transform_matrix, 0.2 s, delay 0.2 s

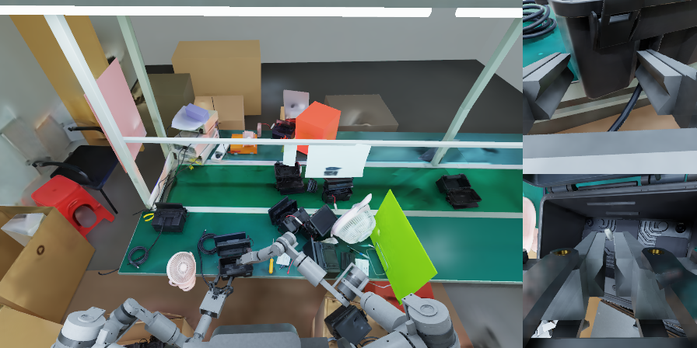R 488 83 91, 23 51 -83, 25 -86 -46, 6. L 440 162 32, 91 -27 -32, -28 -96 0, 54. Camera -114 -7 1389, 69 -2 -73, -4 -100 0
right matrix: 0.942 0.246 0.228 0.488 0.101 -0.856 0.508 0.083 0.320 -0.455 -0.831 0.091; gripper: 0.006
left matrix: 0.305 -0.283 0.909 0.440 -0.089 -0.959 -0.268 0.162 0.948 0.000 -0.318 0.032; gripper: 0.054

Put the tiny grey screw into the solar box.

right matrix: 0.941 0.253 0.226 0.493 0.107 -0.853 0.512 0.095 0.322 -0.457 -0.829 0.072; gripper: 0.002
left matrix: 0.305 -0.282 0.910 0.440 -0.088 -0.959 -0.268 0.162 0.948 0.002 -0.317 0.032; gripper: 0.046
